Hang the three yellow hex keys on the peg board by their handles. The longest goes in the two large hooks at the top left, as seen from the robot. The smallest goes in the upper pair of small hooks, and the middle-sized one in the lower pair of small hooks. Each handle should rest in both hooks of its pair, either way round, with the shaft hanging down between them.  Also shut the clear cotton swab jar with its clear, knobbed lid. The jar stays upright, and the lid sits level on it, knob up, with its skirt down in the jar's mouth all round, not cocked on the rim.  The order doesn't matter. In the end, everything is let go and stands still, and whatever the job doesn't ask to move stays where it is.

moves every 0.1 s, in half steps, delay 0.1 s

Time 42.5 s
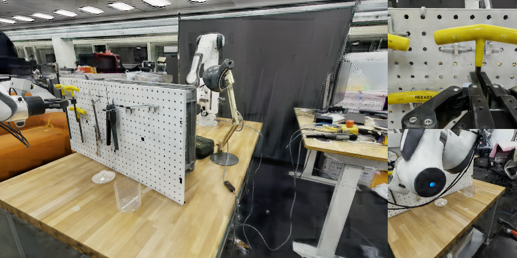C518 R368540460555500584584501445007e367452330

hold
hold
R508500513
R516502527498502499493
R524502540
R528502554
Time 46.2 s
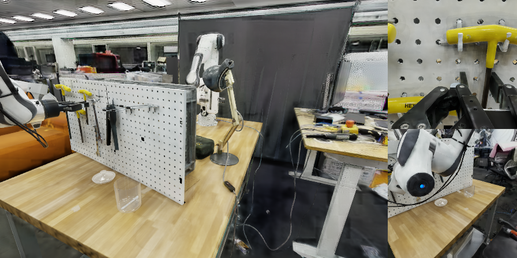C518 R373545470556500583583500444032e368459337

R481498451508508513500
R484498450515512522500
R491502446524520536500
R495508441531526545500
R506516434538534556500
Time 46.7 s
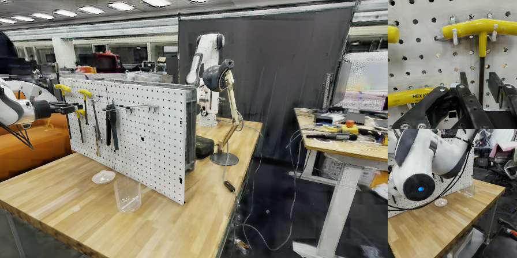C518 R370546464560504580579512440032e366457336

R514524431543540564500
R522532431548544570500
R529538434550548570500
R536542439551550571500
R541546444553554572500
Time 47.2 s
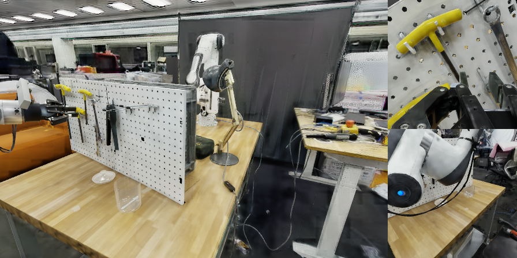C518 R372551453574514566549555433032e365457335

R544548452554556570500
R547550457555558568500
R545556461555558566500
R544564465556560564500
R541572468556560564500
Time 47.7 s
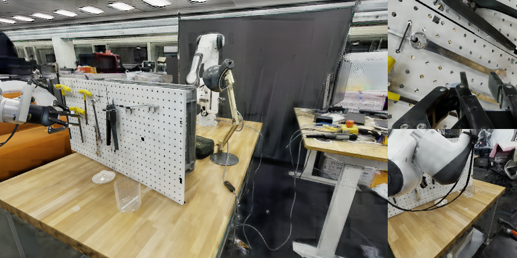C518 R379559443583530547498586449032e368457336

R540576471556560564500
R539578473557562562500
R538578475555564560500
R538578477556566558500
R535580478554566557500
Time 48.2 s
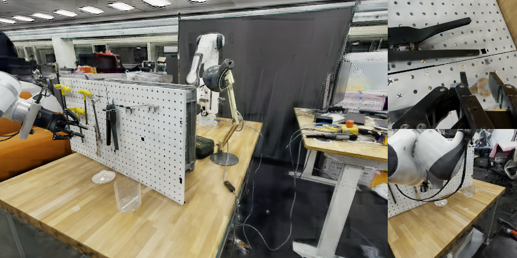C518 R388570438582549530452587490032e374458337

R534580480555568555500
R534580480556568553500
R534580482554570553500
R534582480554570551500
R534582480552572550500
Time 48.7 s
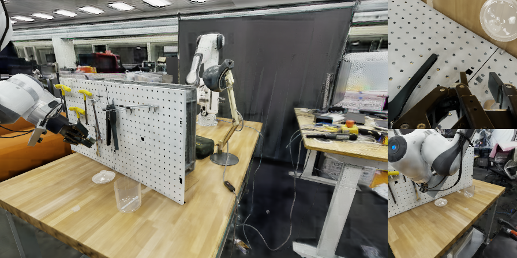C518 R394582435571568520432560541032e381459338

R535582478553572548500
R533576480549570547500
R530572481546566544500
R525560483540558537500
R520552486533552533500
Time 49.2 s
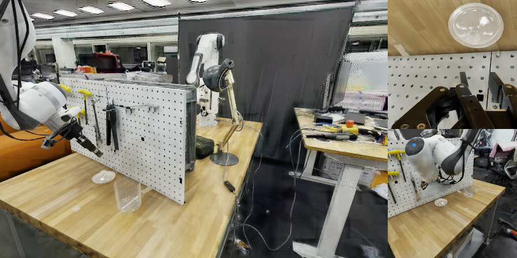C518 R401594434556581519445519581032e389461339

R513542486524540523500
R508534488517530519500
R503526486509518512500
R500522487504512506500
R501518485501508503500
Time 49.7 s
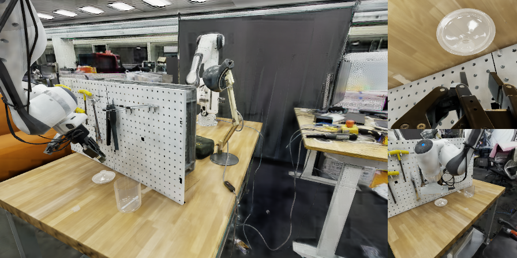C518 R403598435549585520461501592032e392462339

R501518485
R501516485
R501516485
R500514487
R503510492
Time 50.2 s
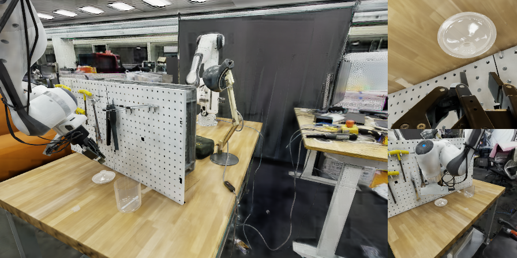C518 R403600433548585520463500593032e392462339

R503504497
hold
hold
hold
hold
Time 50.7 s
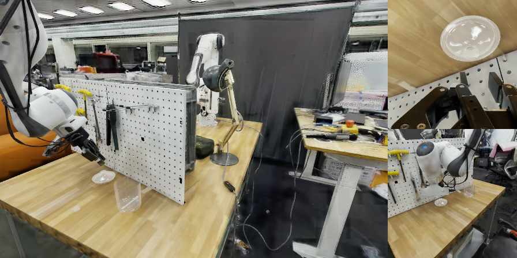C518 R403601433548586519464500593032e393463340

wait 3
R504510499
R507522498
R508538496
R508552494
R507556498
R502554505
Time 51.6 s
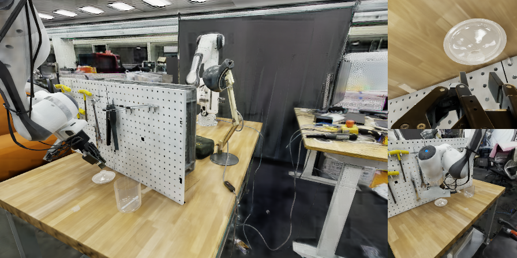C518 R405605431549585519464501593032e393465341

R500544513
R497536516
R496524518
R497518516
R495518513
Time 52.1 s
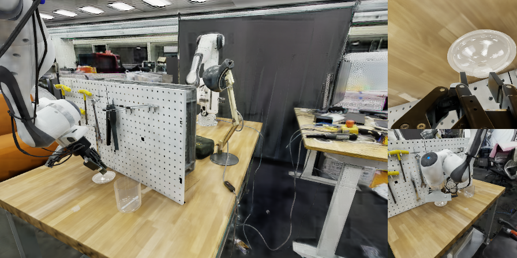C518 R405610430549585518464501593032e394468343

R496518511
R496518511
R496520511
R495520509501498503468
R495520507499498502468
R497520501499500502471
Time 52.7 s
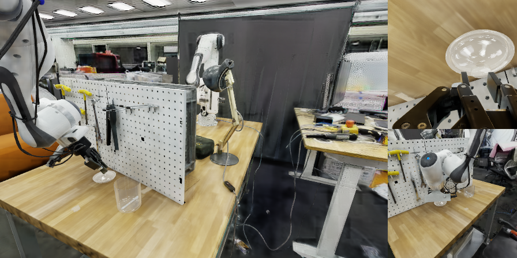C518 R405610432549585520463500593025e393468343

R500520494497500501480
R500520487497502501490
R502520484
R502520484
R502520484
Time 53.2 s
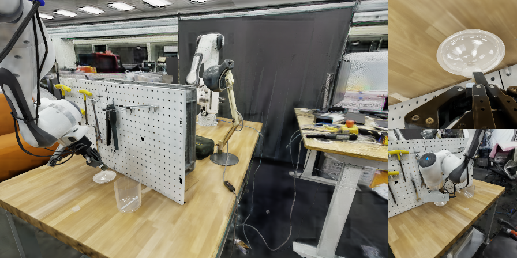C518 R404610434549585521463499593000e393469344

R502520484
R502520484
R502520484
R502520484
R502520484
R502520484
R502520484
R502504484
R502488484
R498474482496500501514
R495460479496500501506
R480444472494494498510
R466428465495488496500
R461422461496484494512
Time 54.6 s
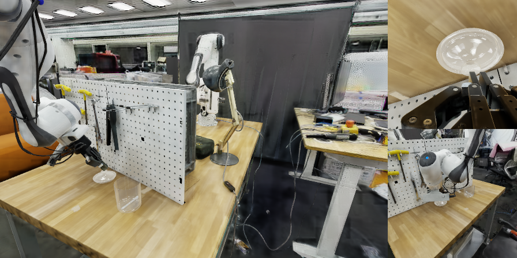C518 R404608434549584522462499592011e392468343

R462424457496480494507
R481440464495478496511
R495456471494474498506
R520472484496476501511
R538484494495478502507
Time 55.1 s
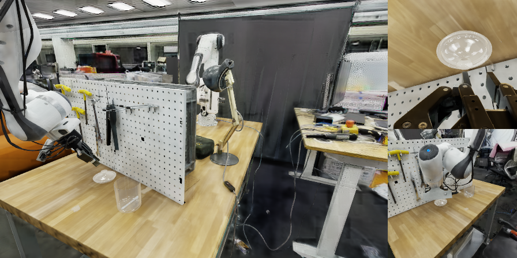C518 R398602432547584527451500587027e390462339

R547488499497484503505
R545490503497488503500
R529490502497490501500
R515488501498492499500
R506488502498494499500
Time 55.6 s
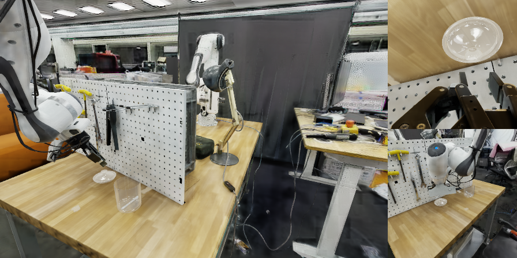C518 R404602433543585529445499584033e394462338

R502488501
R502488501
R502488501
R502488501
R502488501
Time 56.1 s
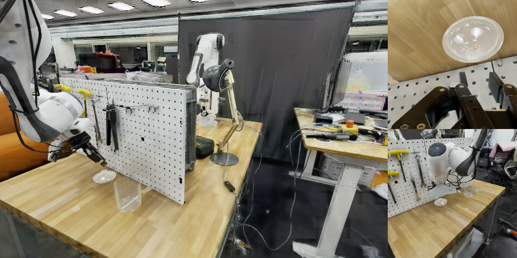C518 R404602433543585529444500583033e394462338

R503488499
R501490498
R499492496
R498496495
R498498493
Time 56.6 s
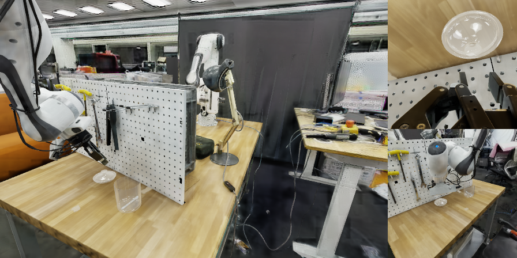C518 R405601434543585530443500582033e394461338

R498500493
R499502491
R499502491
R501500492
R499498496
hold
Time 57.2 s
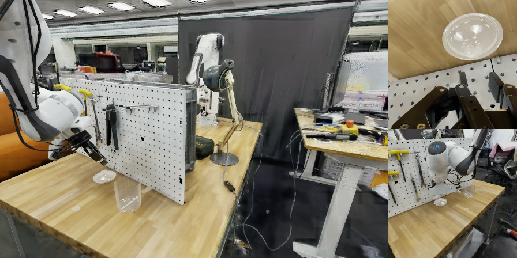C518 R405601433543586529443500582033e394461338

hold
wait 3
R502514501
R502526501
R503540503
R502554505
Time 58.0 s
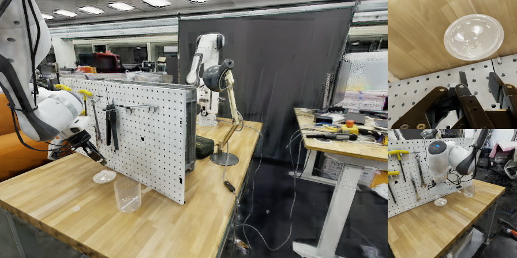C518 R404601432543586529443500582033e394461338

R506560508
R505562515
R507554522
R505546527507500498500
R503534529507500498500
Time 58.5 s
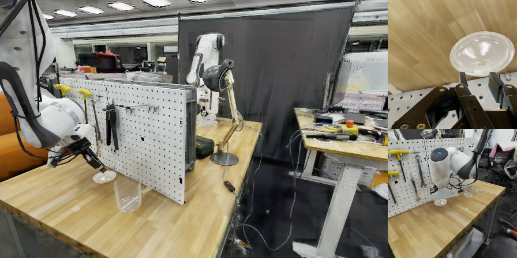C518 R405608430542587527444502583033e395464340

R503524529507500498500
R503518527507500498500
R502518524507500498500
R502518524507500498500
R502518524507498498500
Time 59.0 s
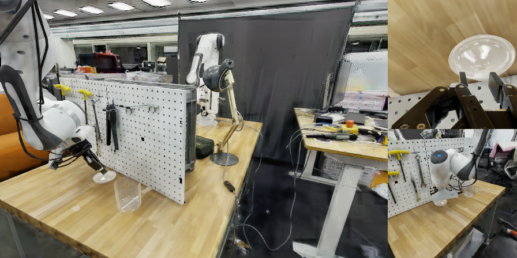C518 R405610430542587527444502583033e396466341

R501518522505498498467
R499516515503500499467
R499510508502500501470
R501502504502500501479
R500502500499500502480
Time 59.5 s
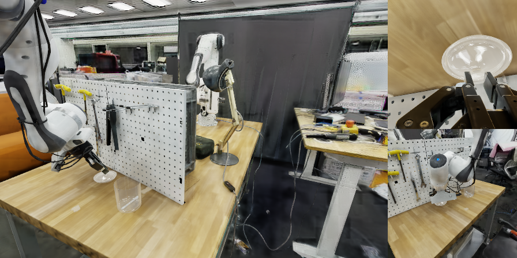C518 R405612433544585529444500583020e395468343

R499502496499500502480
R499502496
R499502496
R499502496
R499502496
R499502496
R499502496
R499502496
R499502496
R499502496
R498488493
R496474492
R495454485
R494434481498500499490
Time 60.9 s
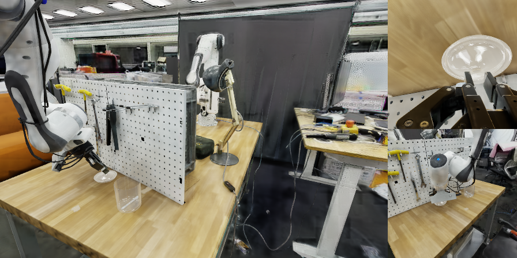C518 R405612434543585530444499583020e395468343

R496406463498498495490
R497384448498496493490
R504380427497496490490
R511384413495496490490
R526392390491498488490
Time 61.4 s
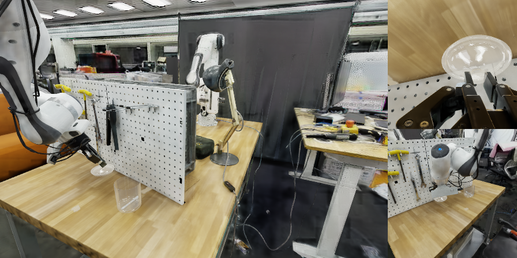C518 R404601431543585531442499582020e393460337

R535400377489498488490
R554400370490498486490
R569396369491500484490
R589398372493500485490
R605400376492500487490
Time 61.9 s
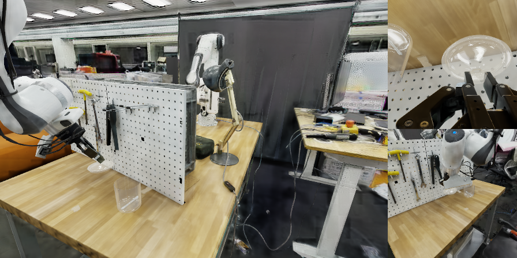C518 R412588414548583528442506581020e391447322

R616412380493502489490
R623424384493502491490
R614446398492502493490
R603462411492500493490
R581484431489498494490
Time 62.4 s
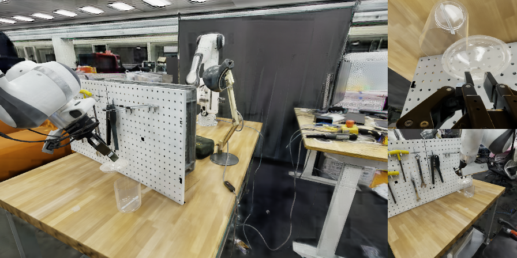C518 R434578396551583523445511583020e391439308

R568500445489498496490
R547506461490496499490
R535512474492496499490
R520508484494496498490
R512502491495496496490
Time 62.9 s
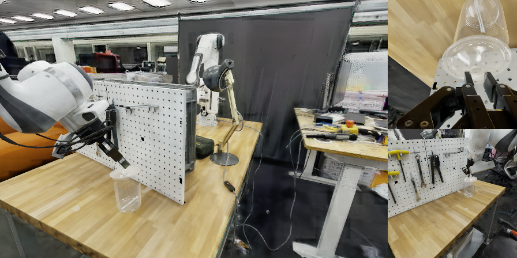C518 R445580388551584519445514583020e394439306

R509494499497496497490
R508490501498496495490
R510488501498496495490
R510488501498496495490
R510488501
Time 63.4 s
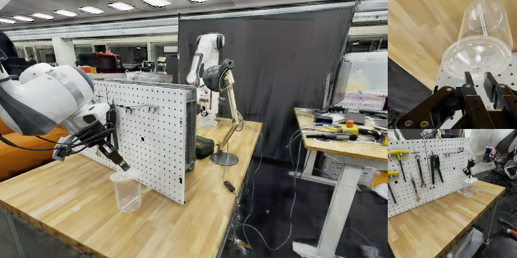C518 R445581387550585518445515582020e395439307

R508488501
R507490498
R505492498
R504492495
R501494496
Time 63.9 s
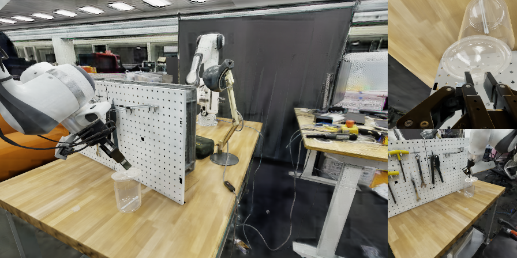C518 R446580388551584518444516581020e395439306

R499496496
R497498497
R495500496
R495502496
R495502496
R495502496
R497500497
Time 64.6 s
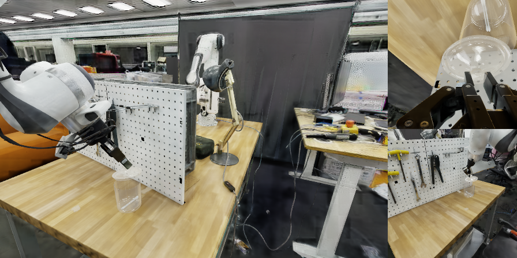C518 R447579388552584518444517581020e395439306

hold
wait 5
R502514501
R503528499
R504540499
R504548501
